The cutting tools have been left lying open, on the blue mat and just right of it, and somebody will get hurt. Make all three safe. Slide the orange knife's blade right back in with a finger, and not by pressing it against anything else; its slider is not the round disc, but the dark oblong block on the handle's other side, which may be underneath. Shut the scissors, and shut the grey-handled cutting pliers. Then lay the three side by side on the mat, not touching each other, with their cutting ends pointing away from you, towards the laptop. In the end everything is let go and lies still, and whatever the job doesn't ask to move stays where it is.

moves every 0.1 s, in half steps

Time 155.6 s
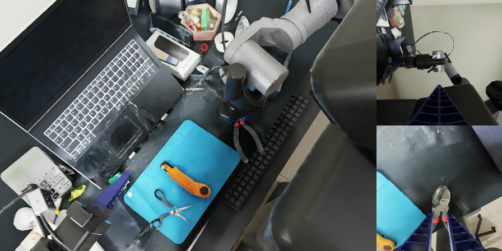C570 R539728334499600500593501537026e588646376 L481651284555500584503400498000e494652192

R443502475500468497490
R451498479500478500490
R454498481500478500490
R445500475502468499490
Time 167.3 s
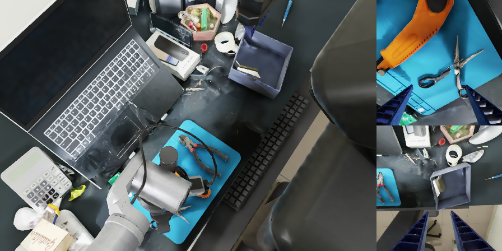C570 R545680375500600500558500581041e605603387 L487736280499600500523501403095e471635226

L506494501500494500500
L508498501500490500500
L508500504500494500500
L506504501e498496511
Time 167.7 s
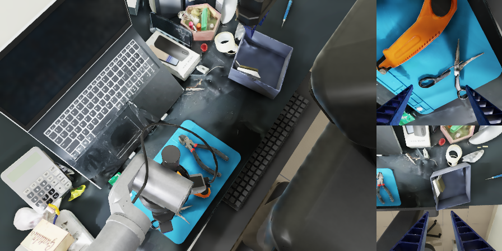C570 R545680375500600500558500581041e605603387 L488736280499600500527500404095e471635226

L503508500e498496511
L500510500
L500508500
L500508500
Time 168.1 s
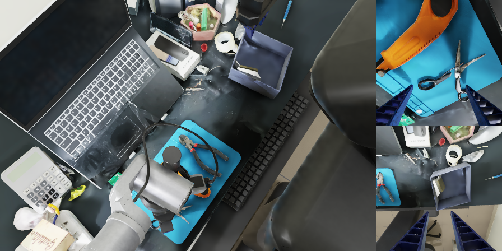C570 R545680375500600500558500581041e605603387 L488737280499600500527501404095e471634227

L502508499
L502508499
L502508499
L502510499
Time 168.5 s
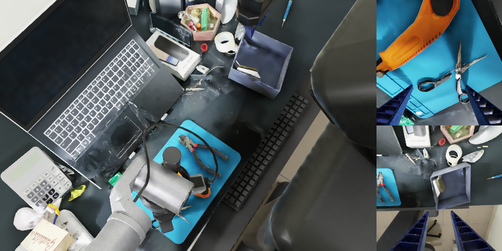C570 R545680375500600500558500581041e605603387 L488738280499600500527501404095e471635228

L500500500
hold
hold
L500498500
L500496500
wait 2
